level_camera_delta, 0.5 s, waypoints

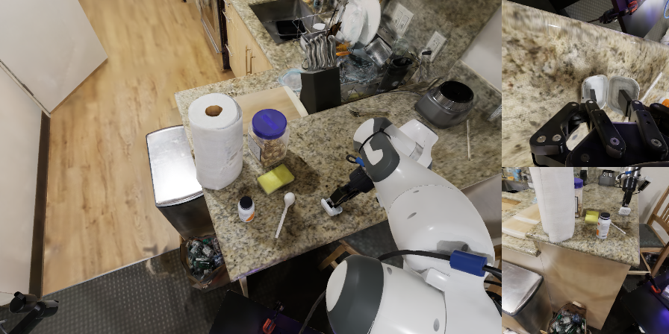R 264 777 338, -51 83 -25, -73 -56 -39, 39. Camera 804, 0 85 53, 100 0 0

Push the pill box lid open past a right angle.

R497506494498501499499
